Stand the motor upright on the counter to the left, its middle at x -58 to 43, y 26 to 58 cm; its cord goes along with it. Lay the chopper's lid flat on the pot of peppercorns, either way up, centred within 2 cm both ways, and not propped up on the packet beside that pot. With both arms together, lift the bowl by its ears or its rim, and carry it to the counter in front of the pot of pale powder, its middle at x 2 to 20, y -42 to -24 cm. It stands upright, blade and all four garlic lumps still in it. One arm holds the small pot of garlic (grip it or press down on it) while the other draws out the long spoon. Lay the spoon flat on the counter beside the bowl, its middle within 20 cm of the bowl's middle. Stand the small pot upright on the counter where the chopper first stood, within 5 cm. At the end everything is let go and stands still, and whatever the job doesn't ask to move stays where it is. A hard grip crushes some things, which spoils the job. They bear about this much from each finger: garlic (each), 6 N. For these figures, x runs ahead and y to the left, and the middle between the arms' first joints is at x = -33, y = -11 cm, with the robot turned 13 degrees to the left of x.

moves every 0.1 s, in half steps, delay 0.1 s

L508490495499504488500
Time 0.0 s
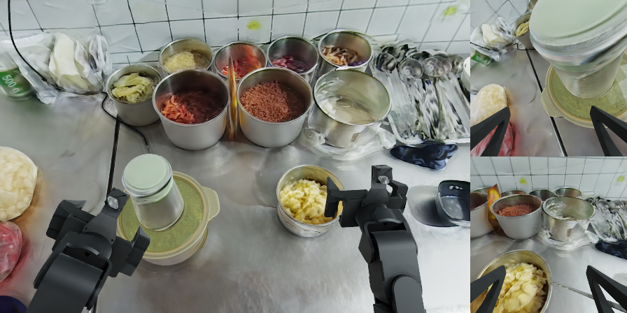C556 R558660343495535594600499506099e576672228 L444648317495562578587541472099e413662223

R502496500 L519478489496506478500
R502496500 L515466489496506474500
R502496500 L521452489500508468500e475486514
R502496502 L515450489502506470500e467480512
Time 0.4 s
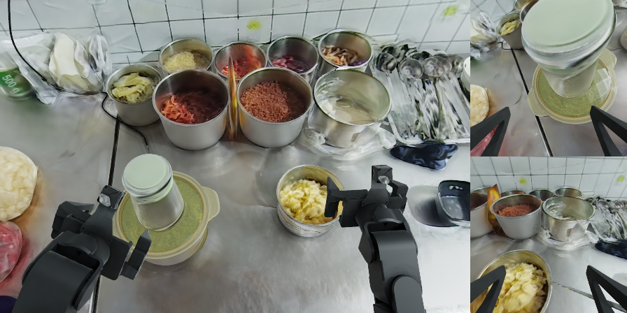C556 R558660343495535594600499506099e576672228 L449646315512566574591522466099e413662223

R502496502 L515456485500510476500
L513460487500508476500
L513462491502506478500e465476510
L504476494501502490500e465476508
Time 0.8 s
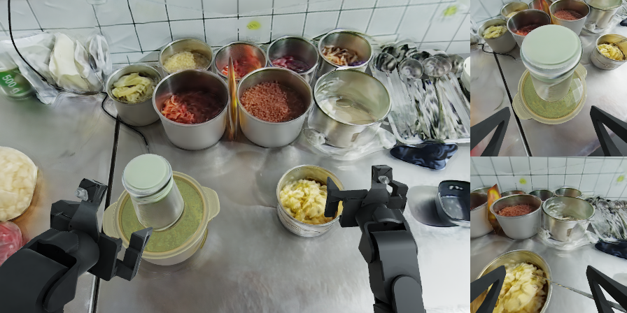C556 R558660343495535594600499506099e576672228 L453640312528564572592504461099e409660225

L500488496502504504500
L506492498
L508494497
L506496496
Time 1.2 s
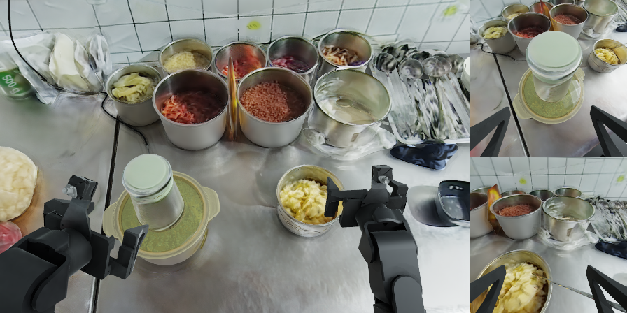C556 R558660343495535594600499506099e576672228 L452637312530563572592500461099e405657225

L508496497
L506496498
L504498498
hold
hold
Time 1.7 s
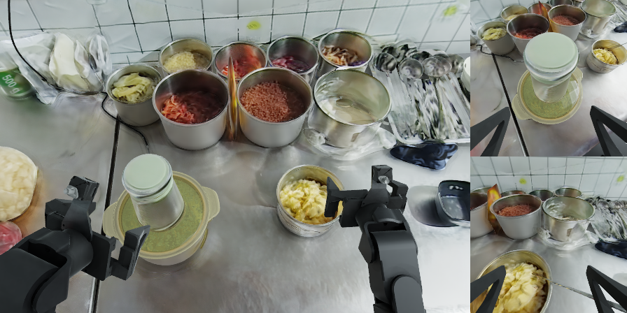C556 R558660343495535594600499506099e576672228 L452637312531562572592500460099e405657226

hold
L511504521
L519510541
L526516562e502496562
L527524566e499490564
L522524560496500504500
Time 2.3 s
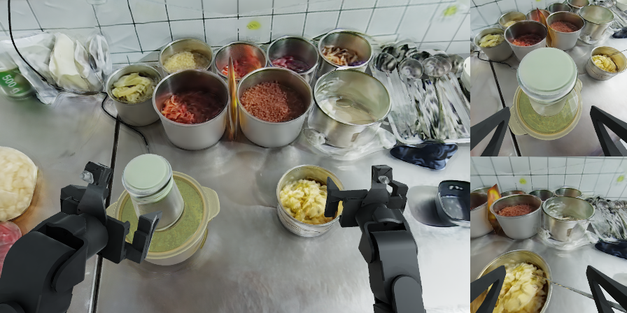C556 R558660343495535594600499506099e576672228 L458637319533560573591499459099e406657233

L514518555
L514516551
L519514547e501488546
L508512529496498500460e490486529
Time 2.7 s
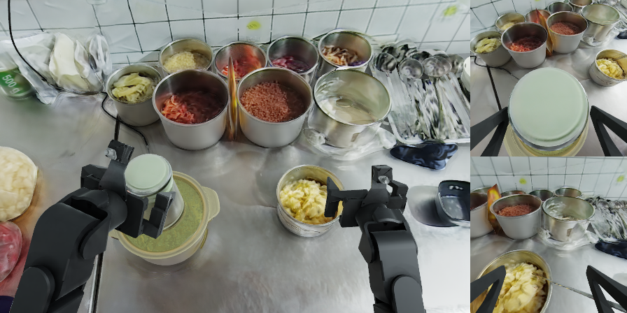C556 R558660343495535594600499506099e576672228 L461639329532561573591500460099e407656243

L499512512496500504460
L494510502498498502460
L494512502498498502460
L496512500496498502460
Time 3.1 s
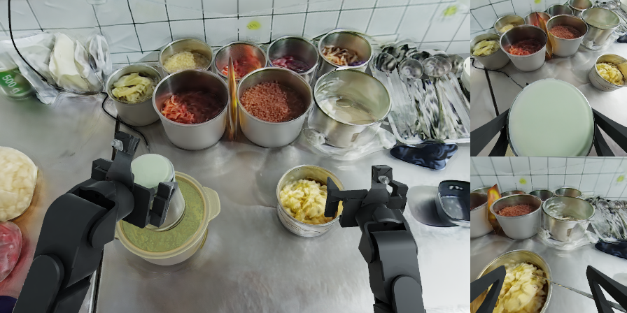C556 R558660343495535594600499506099e576672228 L463639332532560573592499460085e407655246

L496512500
L496488502
L496466502
L498450502e475466540
L500434504506500498490e467456544
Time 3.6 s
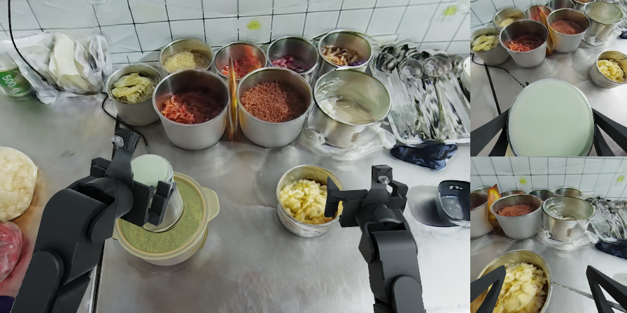C556 R558660343495535594600499506099e576672228 L462638331531565570592498461085e406654249

L500438502512504503490
L502448502516502499490
L504466498512502497490
L502470498510500499490
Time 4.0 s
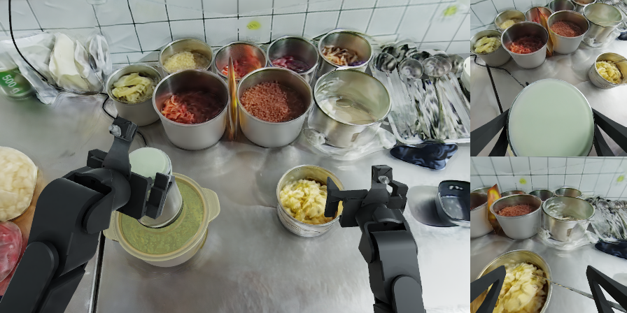C556 R558660343495535594600499506099e576672228 L462634332530565569592499461085e403649253

L500472496508500499490
L502470496508502499490
L500474500508500499490
L496480504506498498490
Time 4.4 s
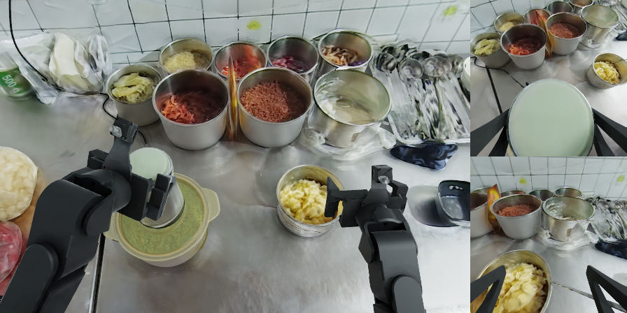C556 R558660343495535594600499506099e576672228 L463633331531564570591499459085e403649253

L496486504
L496492502
L498494502
hold
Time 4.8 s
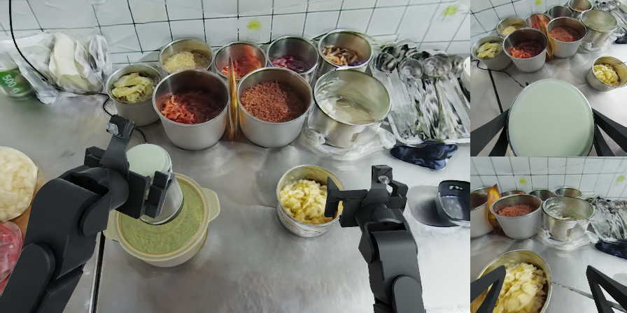C556 R558660343495535594600499506099e576672228 L463631332531563571592500460085e403649254

hold
hold
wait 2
R500476500 L479500511500496500490
R500452500 L457500519500492500490
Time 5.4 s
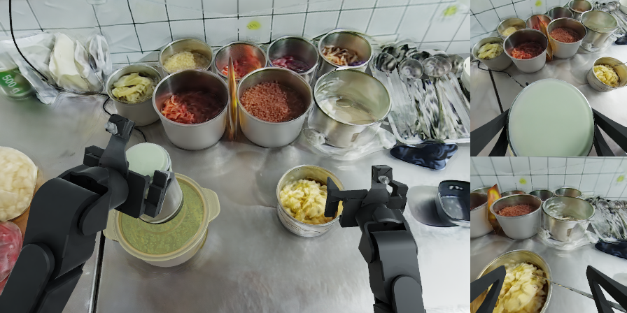C556 R558660343495536593600499506099e576672228 L462630332531562572592500460085e402648253

R492422503504498500500 L434502529500488502490e451460486
R484406505508494499500 L425508535498486502490e445452486
R458432503504486496500 L423510533496486506490
R436462499498478496500 L431512533494488502490
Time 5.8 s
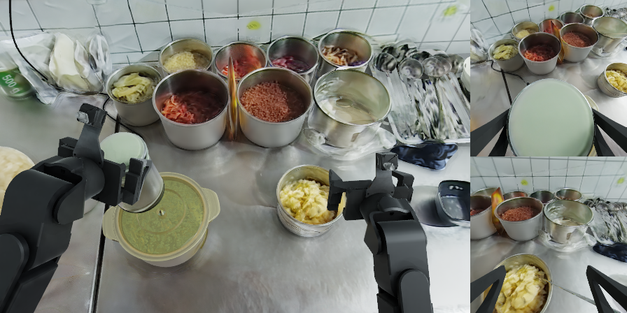C556 R556651343493538592600498508099e576672233 L451629336527561575594500466085e395643251

R422482500494476496500 L431508535498486500490
R426484501494476494500 L421504536498484502490e467466490
R424484501494476496500 L421510534498484502490e467464490
R424488501494476496500 L421514532498484504490
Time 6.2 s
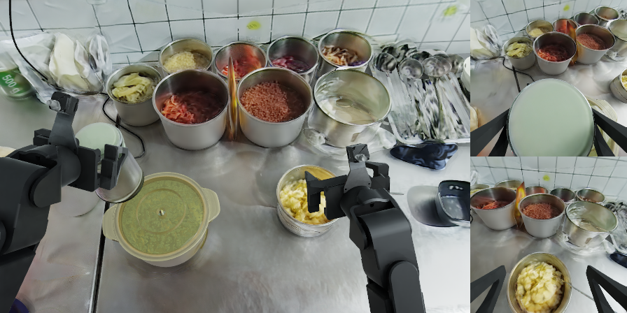C556 R544649343482544588597495522099e576672239 L441629342523561576596499472085e391639250

R422490502494476496500 L427526533494484502490
R420494502492476495500 L427528533496484500490
R417498504490476497500 L424532531496484500490
R418502502490476497500 L422536528496484500490
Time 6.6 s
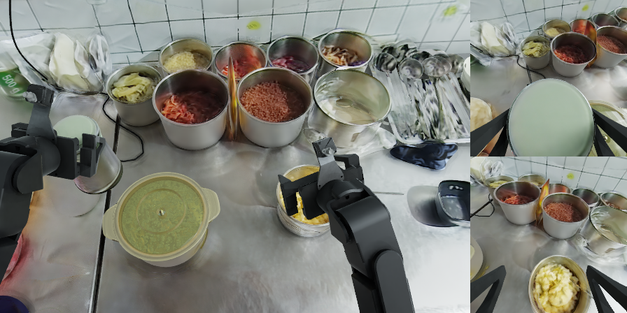C556 R529648342469550581591492540099e575671248 L428632348515561578598500481085e387635248

R420500502490476495500 L426548525496484500490
R420502502490476495500 L430558521494484500490
R419500504490476495500 L435566517492484501490
R418502502488476495500 L434566519494484502490
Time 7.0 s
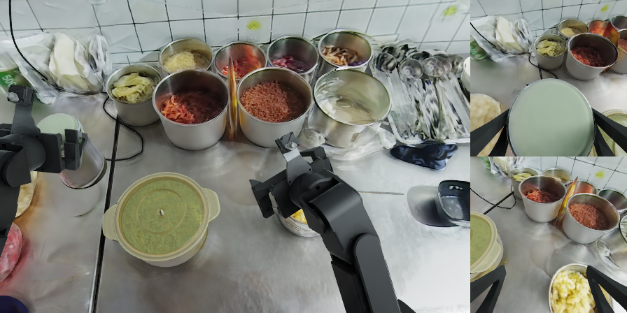C556 R515648341459557571584492554099e571669256 L417638354508560579599499490085e387635246

R418500502490476495500 L439566518494486500490
R418500502490474495500e484478561 L441568516494486500490
R420504502488476495494e489474563 L441570516494486500490
R425508505491476491494 L445570518494486500490
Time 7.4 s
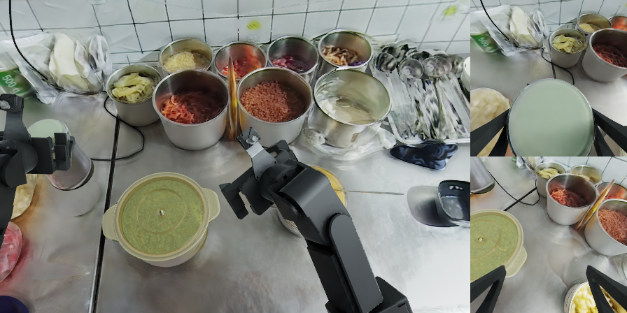C556 R499648340450563559573494568098e566666265 L406647358501561579600500498085e387636246

R430516503489476491484 L447570518494486500490
R426518501489476491488 L453570519494486498490
R420518500488476493475e482466559 L459570519496488498490
R424518501488478495482e490462561 L461564517496490500490
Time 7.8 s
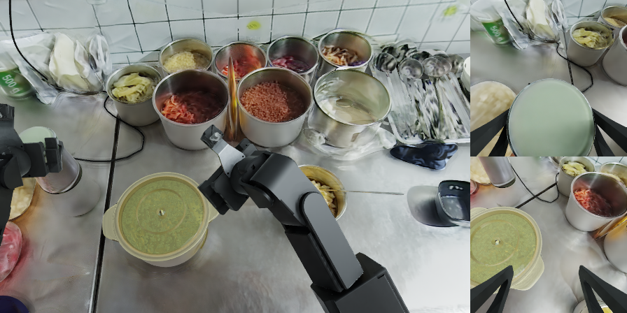C556 R488650340446569548562494578081e563663274 L396656361495561579600501506085e388637246

R458516505495486492490 L475546512496492500490
R471520506494490494480 L489542507
R466520502492488495480 L504542506
R460516503494488496488e499468542 L506548502
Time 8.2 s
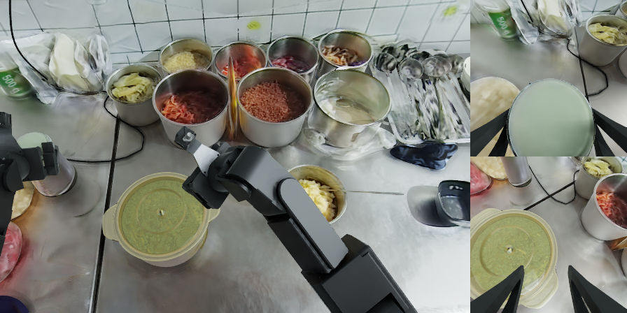C556 R477654340443573536551498586047e562657283 L390664363490561579599500512085e389638247

R462506503496490498500e501466544 L506546498
R476508502498490494485 L504540496
R487514507496496496485 L506536496
R486514503496494496491 L508536495
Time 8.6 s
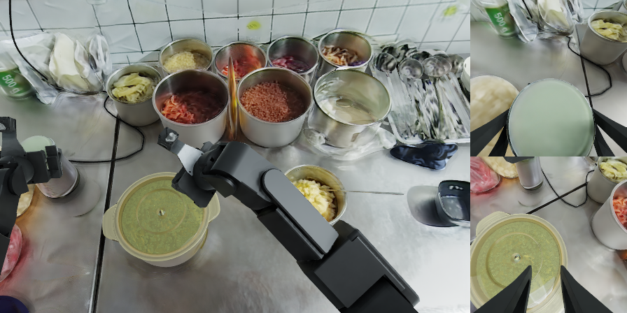C556 R471655339441575530545499589030e561653289 L390668364490561579599500512085e390639248

R482506503498494498500e504474530 L508536495
R480500505498494498500e504470532 L509536493
R487504507500494494500 L509536493e512516499
R493508508 L509534493e512514499
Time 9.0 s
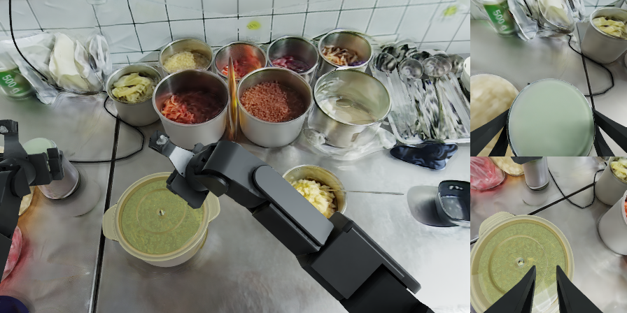C556 R468656339441576527541500591025e561650292 L390671364490561579599501512085e391640248

R494506502 L508526495
R494502500e503488512 L504518494
R494500500e503488512 L502518494
R500500504 L502518494
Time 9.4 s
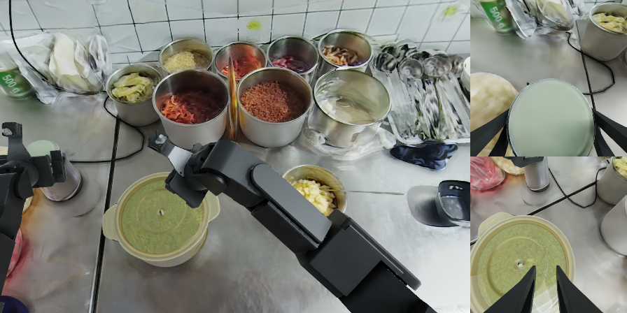C556 R467657339441577525541501591025e561649293 L390672364491561579599501511085e392641248

R501498508 L502518494
R502500506 L502518494
R500498504 L502518494
L504518494
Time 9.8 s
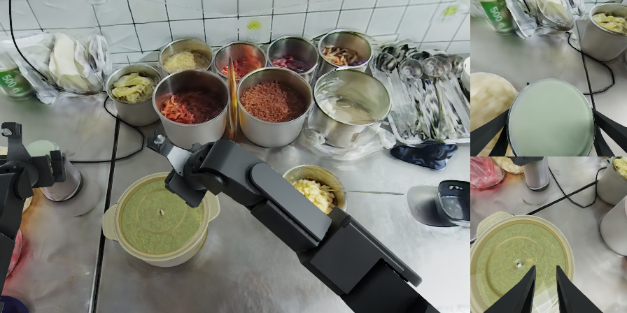C556 R467657339441577526541501591025e561648294 L390672364491561579599501511085e392641248

L504518496
L504512498
L506512498
L506510498
L506512498
L504510498
L504508498
L504508498
L504508498
L504508498
L504508498
L504506498
L504506498
L502506498
L502506498
L502506498
R500508500 L502506498498500500515
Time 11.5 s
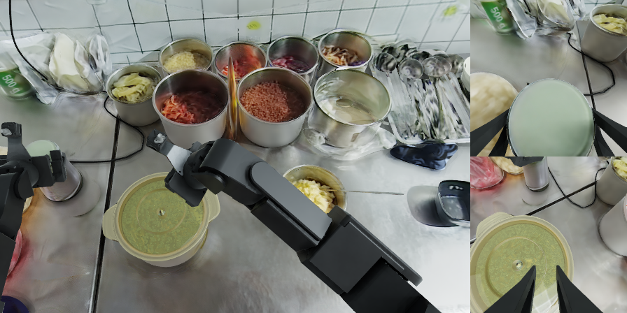C556 R467657339441577526541501591025e561648294 L390672364490561579599500512085e392641248

R498516502 L504506498498500500515
R496526502 L506492478498500500514
R494534500 L501462462
R494536498e504498502 L496440450
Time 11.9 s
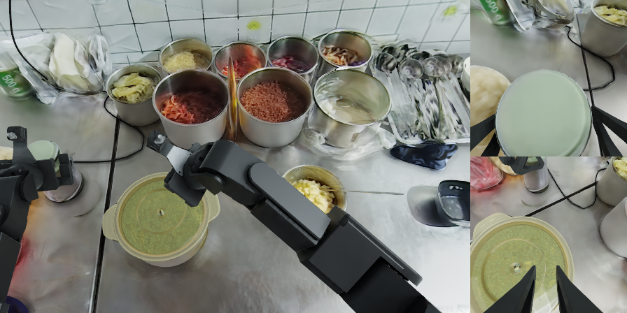C556 R466659340441576526541501591025e561648294 L393675362491564576599499512099e393642247

R494532496e504496502 L489424451508500505500
R500526496 L480428470510500505500
R502512502 L480430476510500505500
R500510500 L478438472506498504500
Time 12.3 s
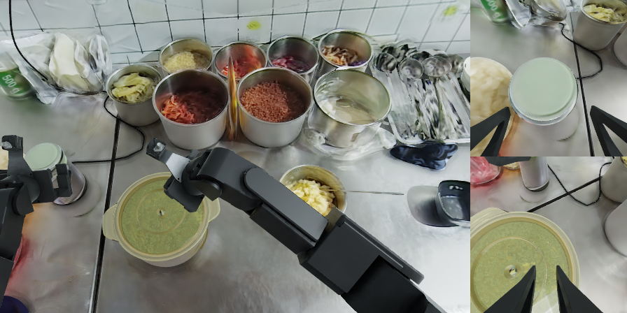C556 R465664340441577526541501591025e562647294 L395670353493564576599498510099e390642239

R500512498 L480440470506498506500
R500514496 L477442478508498507500
R502514496 L481446485508498505500
R502514496 L479452484506498504500
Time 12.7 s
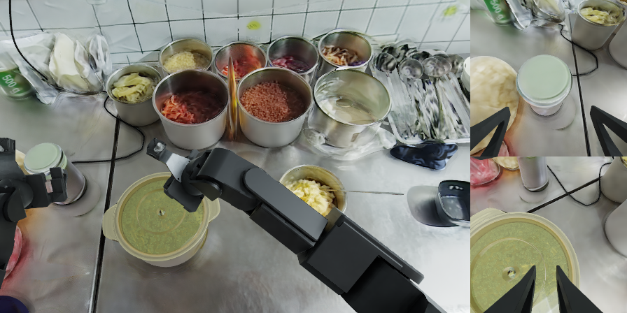C556 R465665340441576526541501591025e562647294 L396666349493564576599498511099e389641235

R502514496 L479452486508498507500
R502514496 L479452488508498507500
R502514496 L479454488506498506500
R502514496 L479454488506498504500
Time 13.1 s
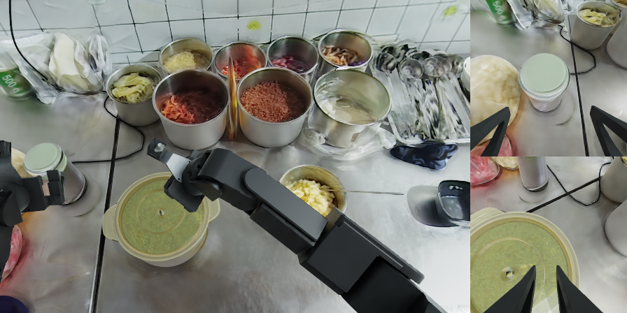C556 R465665341441576526541501591025e562647294 L396664346493564577599498511099e388641232

R502512496 L477456490506498504500
R502510496 L476460494506498506500
R500510494 L478464498506498506500
R500510496 L478466500506498506500
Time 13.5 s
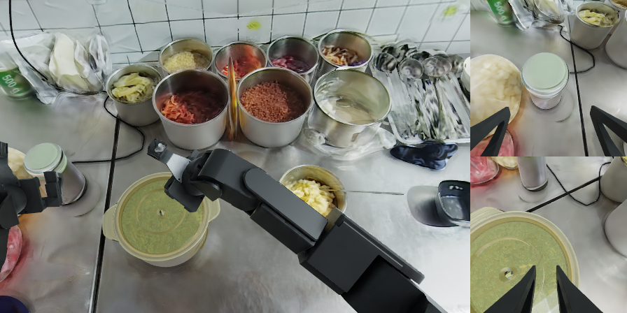C556 R465666341441576526541500591025e562647294 L396663344493564577599498511099e387640231

R500510494e504498500 L478466500506498506500
R500508494 L478466500506498504500
R502504496 L482472501506498504500
L492486501
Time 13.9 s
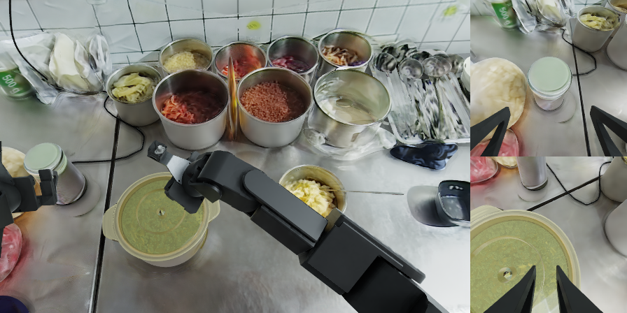C556 R465666341441576527541500591025e562647294 L394660344491563578599500511099e386639231

L498494500
hold
hold
hold
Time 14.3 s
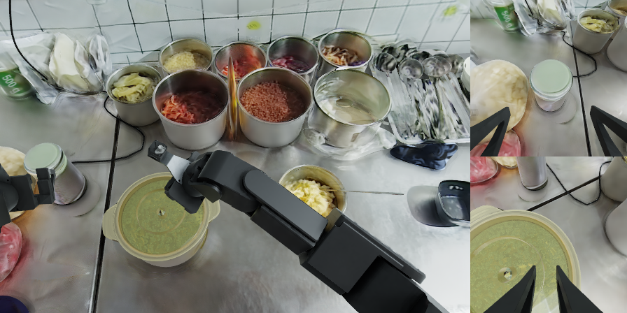C556 R465666341441576526541500591025e563647294 L394659344491562578599500511099e386639230

hold
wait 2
R500502498500498498475
R500500498500498500475
R504502506500502500487
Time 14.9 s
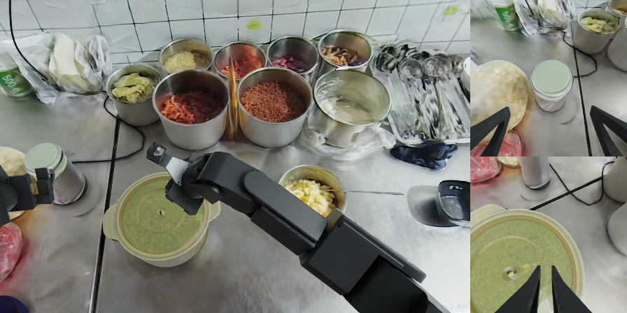C556 R465666339441576525540500592009e563647295 L393658344491562578599500511099e386638230

R503502508500502500495
R502502506500502500495
R502502506500502500495
R502492506
R502486506
R502478504
R500474502
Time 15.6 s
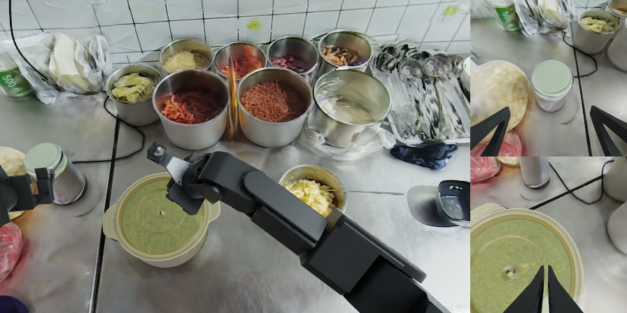C556 R465666340442577525540501592005e563647295 L393658344491562578599500512099e386638230

R496458502
R494444500
R490432501506498504496
R484418501507498509496
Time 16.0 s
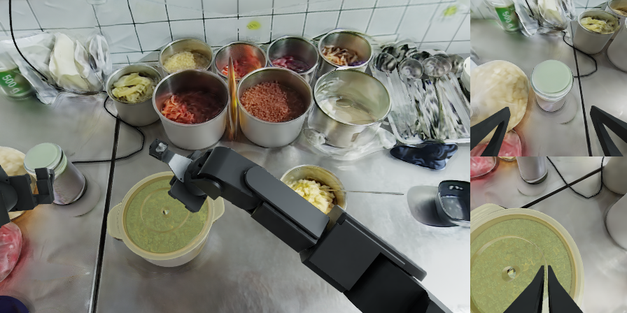C556 R467665340445580524542502591004e563646295 L393658344491562578599500512099e386638230

R482428499507496509496
R480446497507494509496e497482516
R480460493505494508496e497486512
R482464493508496507496
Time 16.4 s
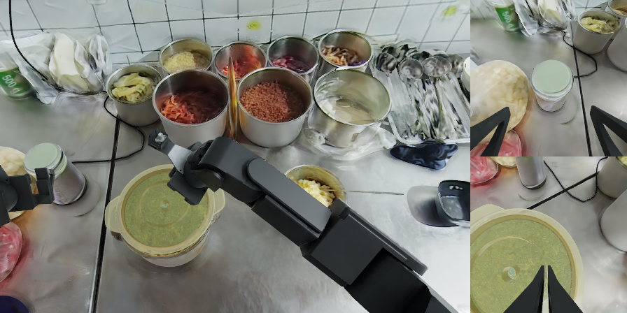C556 R467660341444580524542502591004e563645297 L393658344491562578599500512099e386638230

R486466495508496507496
R484466493508494507496
R488472495506496504496
R492482499
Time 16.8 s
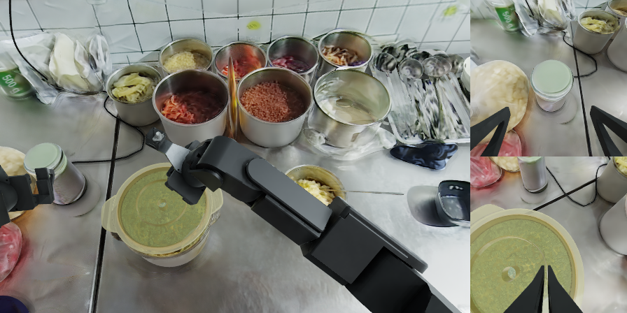C556 R466657340443578525541501591004e563644298 L393658344491562578599500512099e386638230

R494490498
R496496498
R496496498
R496498498
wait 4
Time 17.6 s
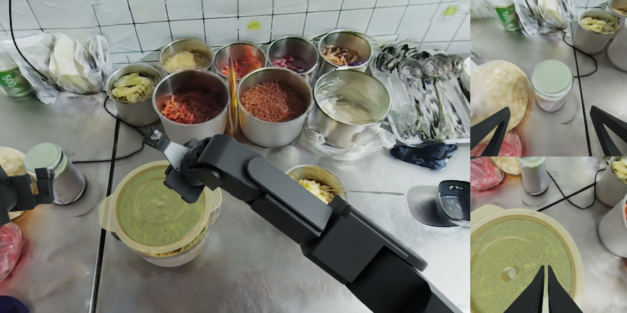C556 R466656340442577525541500591004e563643298 L393658344491562578599500512099e386638230

hold
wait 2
R519500519500512500496 L506500498506510504500
R535498537500522500496 L512500495511518511500
R551500548500528500496 L511506487513520515494
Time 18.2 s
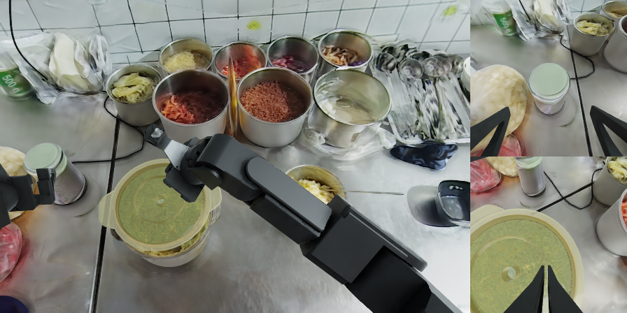C556 R467655342443577528545500589004e563643298 L395658345493558581600502507099e385638229

R560502554498532500496 L513504485515524515494
R568510555496534498496 L515502485515524515492
R566512553498532498496e530498498 L509500487517522517500
R567514551498532498496e528496500 L513502489517524515494
